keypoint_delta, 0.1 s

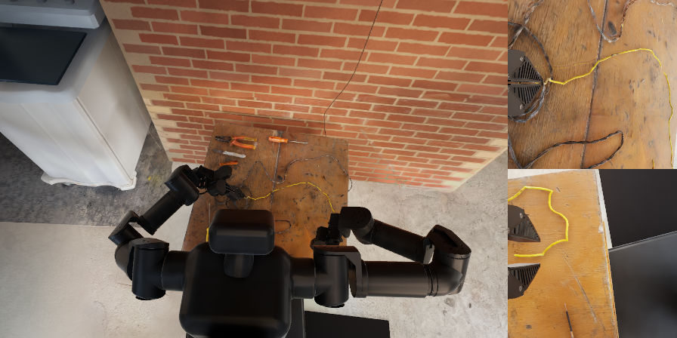R 267 1259 345, 0 100 0, -96 0 28, 26. L -59 1265 582, 64 77 1, 2 0 -100, 2. Camera 1319, 0 87 50, 100 0 0

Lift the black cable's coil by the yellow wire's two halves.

R499516498505499500495499498 L500500500500500504500500495
